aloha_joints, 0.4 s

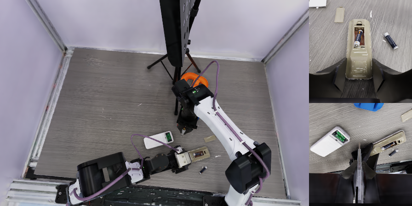R joints 31 113 100 -80 1 47, 280 -106 120, -2 -4 -100, -26 -97 4, 10. L joints -66 119 40 63 3 1, 183 -138 18, 33 -90 -28, -94 -35 0, 49. Camera 61 6 892, 40 2 -92, 7 -100 1
[-1.159, 2.083, 0.702, 1.099, 0.052, 0.023, 0.56, 0.549, 1.972, 1.749, -1.388, 0.025, 0.815, 0.11]

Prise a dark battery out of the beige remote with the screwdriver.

[-1.160, 2.082, 0.702, 1.082, 0.046, 0.015, 0.09, 0.552, 1.967, 1.747, -1.401, -0.041, 0.805, 0.00]
